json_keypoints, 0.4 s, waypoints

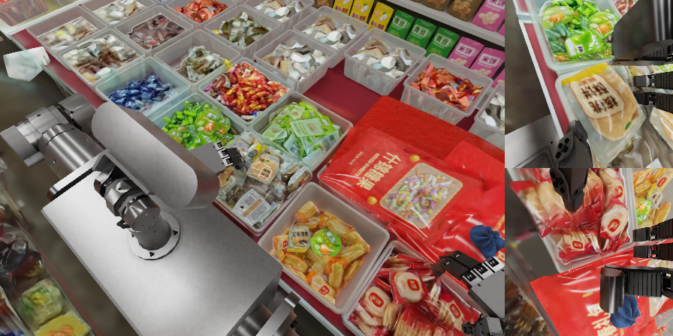R 400 -477 250, -2 0 -100, -80 -60 2, 102, tips -59 -38 150, -92 -154 147, -69 -175 144, -6 -90 65. L 292 236 155, 0 7 -100, 99 15 1, 101, tips -60 61 142, -84 174 130, -62 200 127, -11 105 33. Camera -22 -199 1009, 40 37 -84, 67 -74 0
{"right": {"points": [401.8, -476.5, 370.1, 448.2, -439.9, 249.1, 350.9, -513.8, 251.1], "thumb": [-59.1, -38.3, 149.7], "index": [-91.8, -153.7, 147.3], "middle": [-68.7, -175.3, 144.3], "ring": [-5.6, -90.3, 64.6]}, "left": {"points": [291.1, 227.7, 274.9, 351.3, 245.6, 156.1, 231.8, 227.3, 154.4], "thumb": [-59.7, 60.5, 142.4], "index": [-84.2, 174.5, 129.9], "middle": [-61.9, 199.7, 127.0], "ring": [-10.9, 104.6, 32.6]}}

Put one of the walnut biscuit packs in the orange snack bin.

{"right": {"points": [399.5, -474.0, 369.6, 447.6, -436.7, 248.8, 348.8, -512.8, 250.4], "thumb": [-59.1, -38.9, 149.5], "index": [-91.3, -152.8, 147.3], "middle": [-68.2, -174.5, 144.3], "ring": [-5.6, -90.4, 64.7]}, "left": {"points": [291.2, 227.9, 275.1, 341.2, 244.1, 156.2, 242.1, 228.9, 154.7], "thumb": [-58.0, 65.9, 139.6], "index": [-83.7, 173.6, 130.0], "middle": [-51.4, 180.4, 130.0], "ring": [-10.7, 104.6, 33.2]}}
